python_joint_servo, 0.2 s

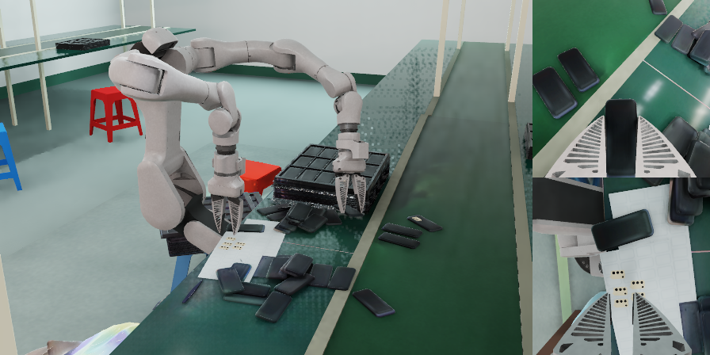R joints 31 -62 -129 -146 61 -70 21, 307 -206 55, 0 0 -100, 100 -3 0, 37. L joints -10 30 109 -70 -84 50 -24, 623 43 66, 16 -39 -91, -79 -60 12, 50. Camera 953 -1671 799, -32 88 -34, 94 34 0
right.servo_j([0.543, -1.090, -2.248, -2.550, 1.063, -1.223, 0.372])
right.gripper.move(0.037)
left.servo_j([-0.174, 0.517, 1.907, -1.229, -1.474, 0.877, -0.413])
left.gripper.move(0.050)

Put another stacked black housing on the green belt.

right.servo_j([0.517, -1.065, -2.220, -2.550, 1.102, -1.230, 0.325])
left.servo_j([-0.149, 0.522, 1.877, -1.241, -1.523, 0.873, -0.316])
left.gripper.move(0.046)
